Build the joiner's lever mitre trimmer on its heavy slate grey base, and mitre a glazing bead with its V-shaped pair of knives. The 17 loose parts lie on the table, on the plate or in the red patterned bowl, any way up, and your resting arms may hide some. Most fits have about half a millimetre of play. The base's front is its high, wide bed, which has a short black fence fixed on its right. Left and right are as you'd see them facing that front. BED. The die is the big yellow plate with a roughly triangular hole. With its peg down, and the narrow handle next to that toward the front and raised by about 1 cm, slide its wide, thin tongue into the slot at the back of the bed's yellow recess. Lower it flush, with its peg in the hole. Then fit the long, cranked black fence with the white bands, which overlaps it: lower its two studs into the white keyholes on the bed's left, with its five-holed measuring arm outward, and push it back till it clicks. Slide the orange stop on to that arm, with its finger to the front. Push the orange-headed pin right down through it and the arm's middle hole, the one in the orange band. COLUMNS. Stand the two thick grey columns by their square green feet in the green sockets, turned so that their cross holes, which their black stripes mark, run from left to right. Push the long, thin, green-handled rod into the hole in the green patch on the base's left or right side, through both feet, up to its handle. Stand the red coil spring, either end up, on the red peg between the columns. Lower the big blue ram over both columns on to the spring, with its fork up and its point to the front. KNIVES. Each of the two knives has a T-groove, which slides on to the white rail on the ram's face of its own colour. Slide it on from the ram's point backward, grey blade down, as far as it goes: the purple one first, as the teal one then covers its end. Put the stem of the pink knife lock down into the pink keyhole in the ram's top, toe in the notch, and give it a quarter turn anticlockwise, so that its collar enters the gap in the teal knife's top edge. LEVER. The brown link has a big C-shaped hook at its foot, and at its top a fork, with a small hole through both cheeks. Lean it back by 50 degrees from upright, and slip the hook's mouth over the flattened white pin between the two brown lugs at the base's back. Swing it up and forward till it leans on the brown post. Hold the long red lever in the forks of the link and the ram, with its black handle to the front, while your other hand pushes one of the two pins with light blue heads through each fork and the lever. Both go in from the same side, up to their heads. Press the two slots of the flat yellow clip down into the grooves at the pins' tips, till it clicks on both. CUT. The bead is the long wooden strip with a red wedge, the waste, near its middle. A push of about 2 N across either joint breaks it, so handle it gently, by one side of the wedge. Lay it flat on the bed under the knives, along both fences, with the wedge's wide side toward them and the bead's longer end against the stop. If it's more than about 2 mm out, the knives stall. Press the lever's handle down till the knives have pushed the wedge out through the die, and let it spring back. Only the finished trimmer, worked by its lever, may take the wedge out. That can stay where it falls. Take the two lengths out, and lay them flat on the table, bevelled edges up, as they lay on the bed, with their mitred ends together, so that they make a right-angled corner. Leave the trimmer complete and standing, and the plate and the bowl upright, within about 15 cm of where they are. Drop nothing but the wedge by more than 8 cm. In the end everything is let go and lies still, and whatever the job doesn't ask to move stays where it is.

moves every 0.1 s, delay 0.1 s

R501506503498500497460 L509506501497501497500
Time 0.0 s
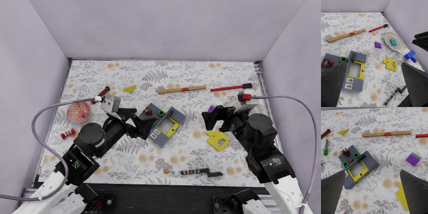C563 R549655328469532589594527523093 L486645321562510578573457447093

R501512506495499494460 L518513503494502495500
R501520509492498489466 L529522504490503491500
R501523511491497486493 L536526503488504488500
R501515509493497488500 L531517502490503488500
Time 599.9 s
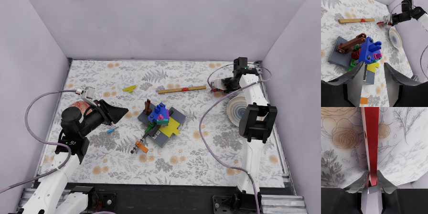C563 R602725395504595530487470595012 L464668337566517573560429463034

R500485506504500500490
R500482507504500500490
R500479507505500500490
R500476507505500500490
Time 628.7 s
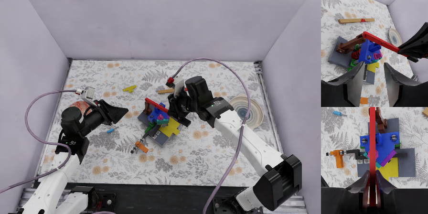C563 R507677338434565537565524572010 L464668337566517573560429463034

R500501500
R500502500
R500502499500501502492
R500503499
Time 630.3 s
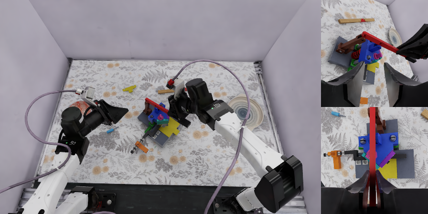C563 R508679338434564540565521573010 L464668337566517573560429463034

R500504499509498492492
R500504499509498492492
R500504500509498493492
R501504500509498493492
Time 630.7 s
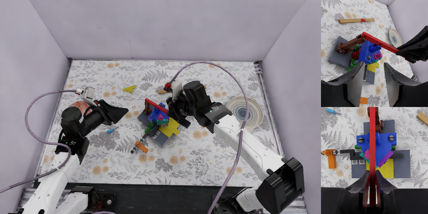C563 R507679337437565543564513576010 L464668337566517573560429463034

R501505500508499493492
R501504500508499493492
R501504501506499495492
R501503501505499496492
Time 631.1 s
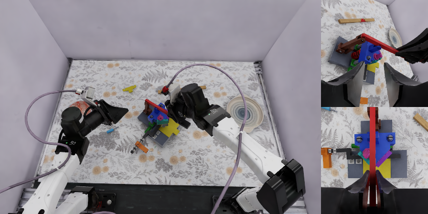C563 R507680337440566545564506577010 L464668337566517573560429463034

R501502502504499497492
R500501501503500498492
R500501501503500498492
R500500501503500499492
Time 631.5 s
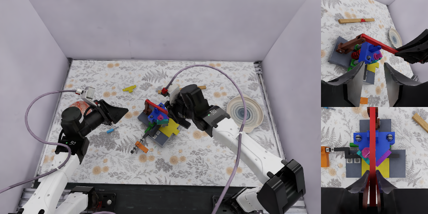C563 R508681337441566546563503577010 L464668337566517573560429463034

R500498502
R499497502
R499496502
R499497501
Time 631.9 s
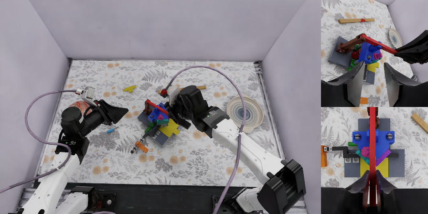C563 R508681337441566547563501578010 L464668337566517573560429463034

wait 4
R500502500
R500503500500500499492
R500504500
R501505500501500499492
R500505499
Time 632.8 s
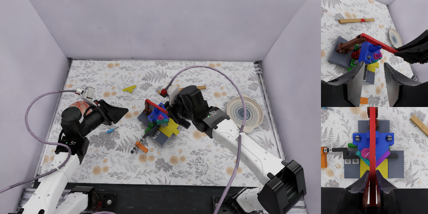C563 R507681337441565547563501578010 L464668337566517573560429463034

R501505500502500498492
hold
hold
hold
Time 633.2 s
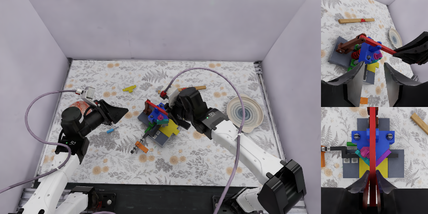C563 R508682336442566548563499578010 L464668337566517573560429463034

hold
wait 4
L498505503500500504500
L495509507499499509500
L492516510499500515500
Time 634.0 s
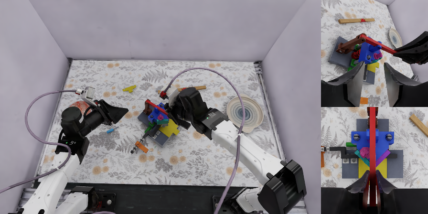C563 R508682337442565548563498578010 L464669337566518573561430463034

L490520513498500520500
L487524512498502524500
L485529510496503527500
L483532507495504528500
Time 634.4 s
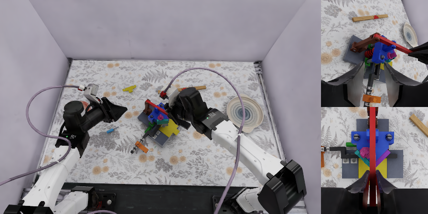C563 R508682337442565548563498578010 L461674341561530573572440464034

L483534504495506529500
L482535501494508529500
L481535498494509529500
L481533496493511528500
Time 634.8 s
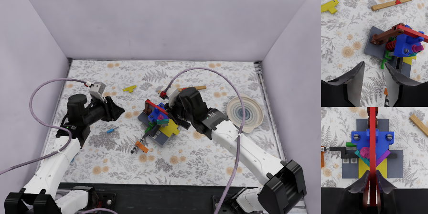C563 R508682337442565548563498578010 L456683344554547569583458463034

L481532494493513527500
L481530492492515527500
L482530490492516526500
L482529488491517525500
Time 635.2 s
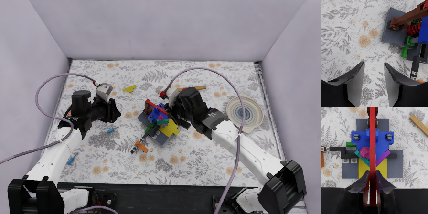C563 R508682337442565548563498578010 L451692344547564561587477456034

L482528486491518524500
L482527485490519523500
L483525484490520522500
L483524483489522520500
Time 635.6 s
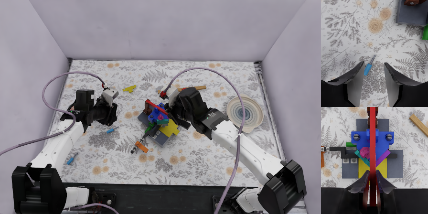C563 R508682337442565548563498578010 L445700342540577549583493445034

L484523482488522519500
L485522481488523518500
L485520481488522516500
L490514483490518512500
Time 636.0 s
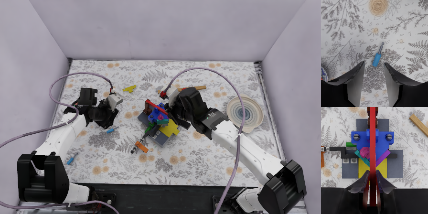C563 R508682337442565548563498578010 L440707339533588535572501430034

L492511485491516510500
L493509486492514508500
L495507488493512506500
L496507487492512505500
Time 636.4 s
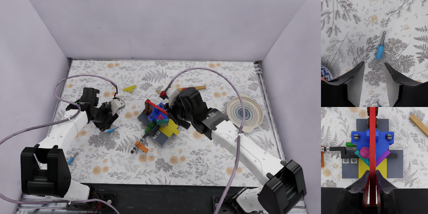C563 R508682337442565548563498578010 L437711337528592526561504421034

L497506488492511505500
L497505489493509504500
L498505489493509504500
L498505488493508503500
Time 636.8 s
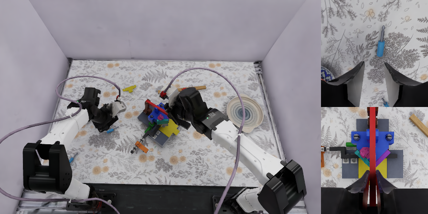C563 R508682337442565548563498578010 L435713336525595521555504416034

L498504488493508503500
L499504489493508503500
L500502490494506502500
L501501491495504501500
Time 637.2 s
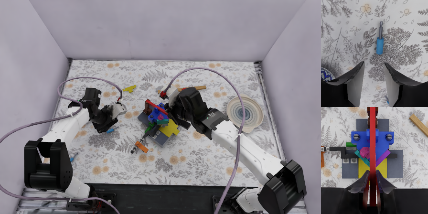C563 R508682337442565548563498578010 L434714335523596517550503413034

L502500491496503500500
L503500492496503500500
L503500492496502500500
L503500492496502500500
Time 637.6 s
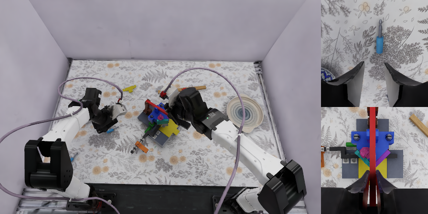C563 R508682337442565548563498578010 L434714334523596515548502412034

L502500495497501500500
L501500497
hold
hold
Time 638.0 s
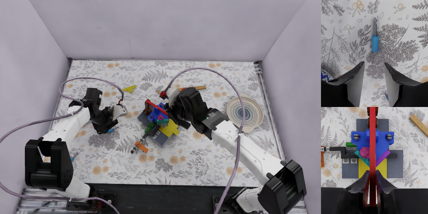C563 R508682337442565548563498578010 L434714333523597512547500412034

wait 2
L502505501
L503509502
L505513502501499499500
L506516502
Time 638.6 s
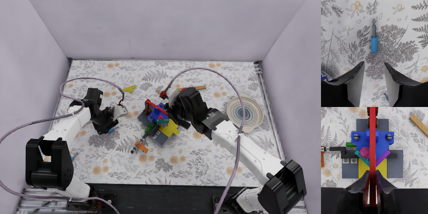C563 R508682337442565548563498578010 L435715333523597511546500411034

L505518501
L505519500
L503517500
L503515500500497499500
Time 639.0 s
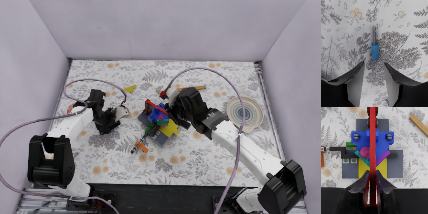C563 R508682337442565548563498578010 L436719334523597512545500411034

L502513500500497499500
L502513499500497499500
L502513498500497499500
L503513497499497499500
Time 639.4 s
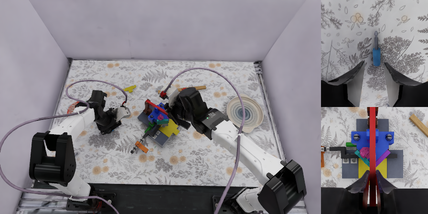C563 R508682337442565548563498578010 L437721335523596513545501411034

L503511497499497499500
L502510497499497499500
L501508497500497499500
L501507496499497499500
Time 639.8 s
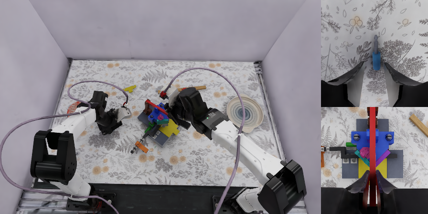C563 R508682337442565548563498578010 L437723335523596513545501411034

L500506495499497499500
L501505496499497499500
L501505496499497499500
L501504496
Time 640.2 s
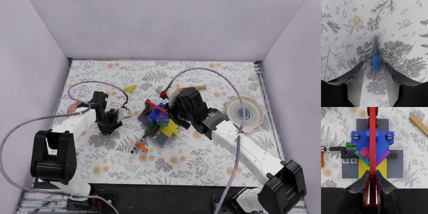C563 R508682337442565548563498578010 L437724335523596513546501411034

L500503497
hold
hold
hold
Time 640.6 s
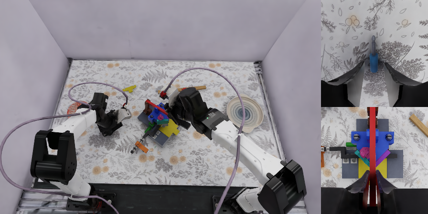C563 R508682337442565548563498578010 L437725334523596512547500412034

hold
hold
hold
L501499500500500500466
L501499500500501500466
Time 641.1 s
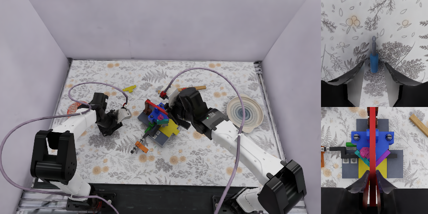C563 R508682337442565548563498578010 L437725334523596512548500412028

L501499500500501500478
L500499500500500500489
L500499500500500500489
L500499500500500500489
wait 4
L500495500
L500490500
L500483500
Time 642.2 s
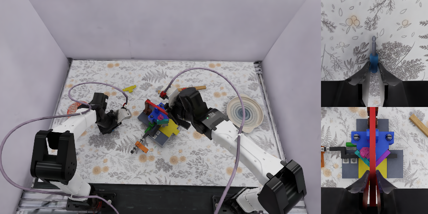C563 R508682337442565548563498578010 L437725334523597512548500412012

L500476502
L502470506502499500490
L504467508503498500490
L511468510502496500490
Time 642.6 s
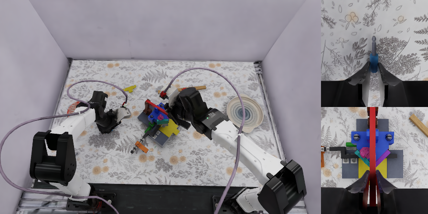C563 R508682337442565548563498578010 L437721333523597511548498412012

L517470510501494501490
L525468512500491501490
L530467514500488502490
L534466513499484502490
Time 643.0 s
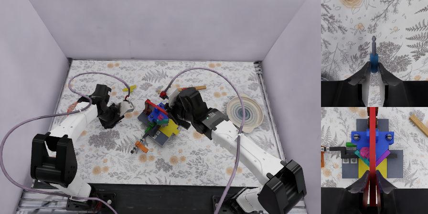C563 R508682337442565548563498578010 L444712337524596513551499414012

L536468511498482503490
L534472506496481503490
L531474504496481504490
L526478501497482503490
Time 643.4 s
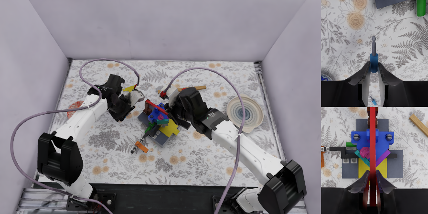C563 R508682337442565548563498578010 L457701341523596517560499420012

L523480500498484503490
L520483499498485503490
L518484500499487503490
L515487501500488503490
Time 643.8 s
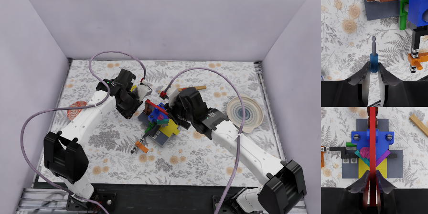C563 R508682337442565548563498578010 L466694341522596517569498428012

L513489500500489503490
L511490502500491503490
L510491503501492503490
L508494506501493503490
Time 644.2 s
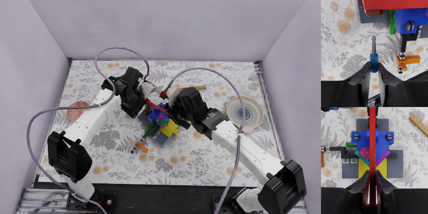C563 R508682337442565548563498578010 L472690340520596518574497433012

L506496507501495503490
L503498509502496503490
L502499510502497503490
L502500510502498503490
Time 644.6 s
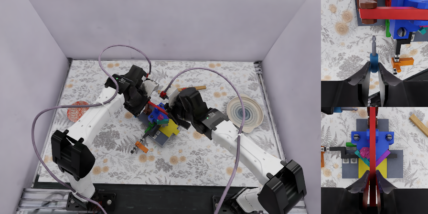C563 R508682337442565548563498578010 L475689340520596518577496436012

L503499512502498503490
L504499513502498503490
L502499510502498503490
L500499508502499503490
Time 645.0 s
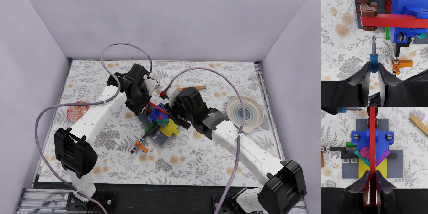C563 R508682337442565548563498578010 L476689342520596518577496436012

L498500505502499503490
L498499505503499503490
L499499506503499503490
L499499506503499503490
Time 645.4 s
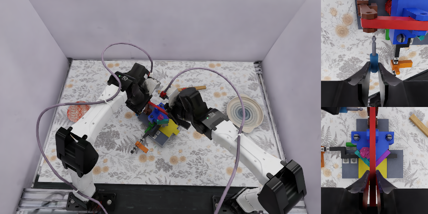C563 R508682337442565548563498578010 L476689342520597517577496437012

L499499506503499502490
L499500505
L499500504
L500500503
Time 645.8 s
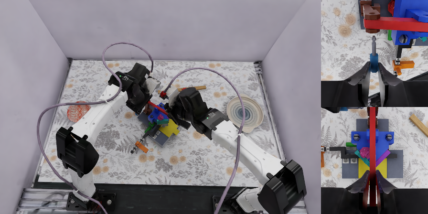C563 R508682337442565548563498578010 L476689343517597519578499437012

L501500503
L501500502
hold
hold
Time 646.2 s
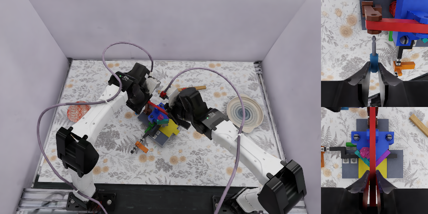C563 R508682337442565548563498578010 L476689343517596520578499437012

hold
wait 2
L500501500499500501490
L500501500498500502490
hold
